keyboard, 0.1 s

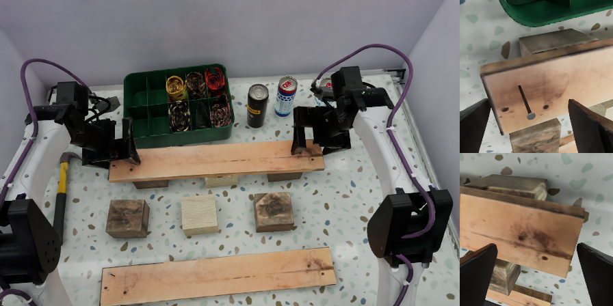R 199 775 424, -33 91 24, 94 30 13, 85. L -282 776 392, 30 91 27, 95 -31 -2, 83. Camera 872, -1 88 47, 100 1 0

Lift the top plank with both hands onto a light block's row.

R> d7 r8 x1 L> a7 r9 x2
